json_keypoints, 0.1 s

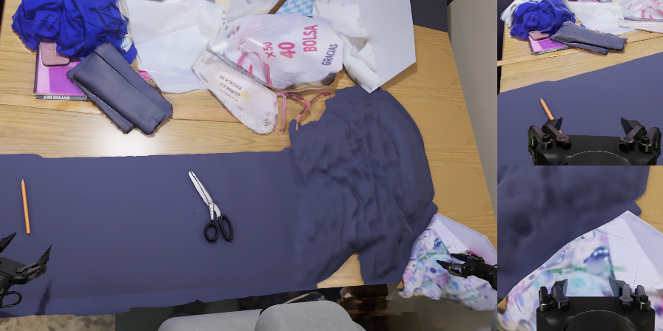R 192 -812 73, 36 12 -92, 29 -96 -1, 67. L 295 448 120, 75 -31 -58, -38 -92 1, 89. Camera 144 204 1222, 30 -27 -92, -7 -96 26
{"right": {"points": [148.7, -825.8, 184.2, 179.8, -770.4, 73.6, 204.7, -853.3, 72.9]}, "left": {"points": [204.3, 486.0, 189.2, 273.8, 397.6, 120.2, 315.5, 498.7, 119.4]}}

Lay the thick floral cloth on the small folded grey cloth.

{"right": {"points": [149.5, -825.9, 180.5, 179.4, -771.1, 69.2, 204.9, -854.2, 69.1]}}
